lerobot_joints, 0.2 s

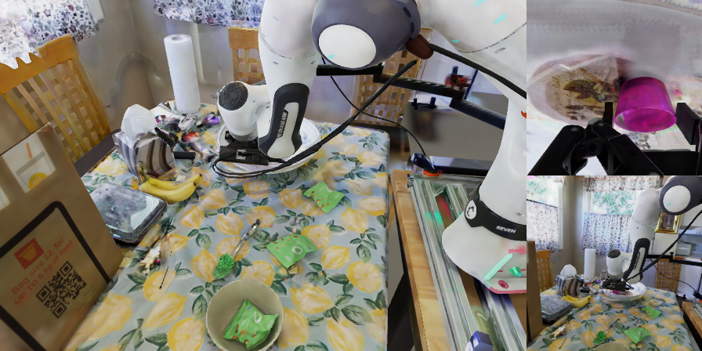R joints 4 55 -35 -112 -29 170 103, 527 -380 45, 0 -58 -82, 100 -1 0, 63. Camera 369 456 664, 11 -75 -66, -99 -14 0
{"j1.pos": 4.3, "j2.pos": 55.3, "j3.pos": -35.4, "j4.pos": -111.6, "j5.pos": -29.1, "j6.pos": 169.8, "j7.pos": 102.6, "grip.pos": 72}

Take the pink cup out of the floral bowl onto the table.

{"j1.pos": 3.5, "j2.pos": 55.2, "j3.pos": -34.8, "j4.pos": -111.3, "j5.pos": -28.7, "j6.pos": 169.1, "j7.pos": 101.6, "grip.pos": 26}
